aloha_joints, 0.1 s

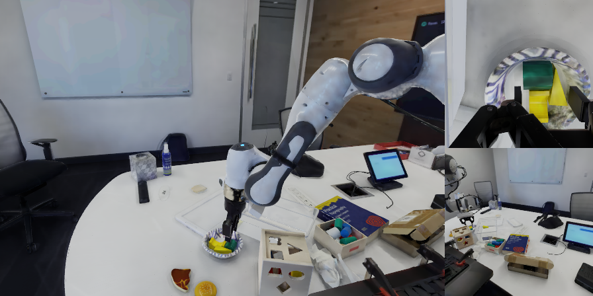R joints 19 53 13 -103 -32 158 4, 525 360 85, 7 4 -100, -77 64 -3, 56. Camera -157 618 681, 89 -28 -35, -29 -96 3
[0.332, 0.933, 0.235, -1.803, -0.556, 2.752, 0.078, 0.64]

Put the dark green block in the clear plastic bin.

[0.298, 0.976, 0.273, -1.756, -0.537, 2.699, 0.004, 0.64]
